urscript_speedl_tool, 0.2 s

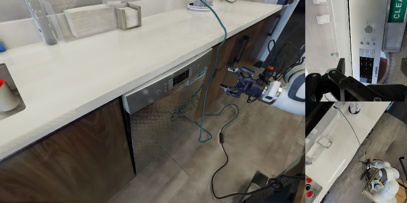R 335 391 588, -86 -8 51, -6 100 4, 88. Camera 296, 0 68 73, 100 -1 0

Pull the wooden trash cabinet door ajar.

speedl(in_tool([0.065, -0.001, -0.020, -0.14, 0.05, -0.21]), a=5)
rq_move(0)
